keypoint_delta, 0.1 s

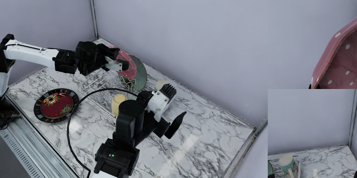R 103 483 388, 67 14 73, 71 16 -69, 93. L -72 550 736, 62 13 77, -12 99 -7, 3. Camera 865, 0 73 68, 100 0 0

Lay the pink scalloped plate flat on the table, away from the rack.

L477488515494498504487508508
